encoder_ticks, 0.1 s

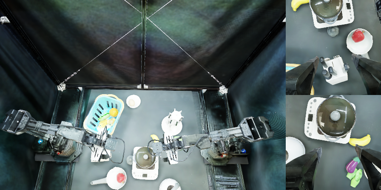R joints 9 -15 25 0 53 1, -59 -104 195, -7 44 -89, 99 16 0, 62. L joints -12 -27 29 1 59 -3, -55 160 237, -9 -48 -87, -99 17 1, 62. Camera -233 3 1240, 44 0 -90, 1 -100 1
2148,1875,2331,2043,2648,2061,62,1908,1743,2376,2064,2714,2009,62

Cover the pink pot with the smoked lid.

2151,1772,2416,2042,2630,2064,62,1908,1743,2376,2064,2714,2009,63
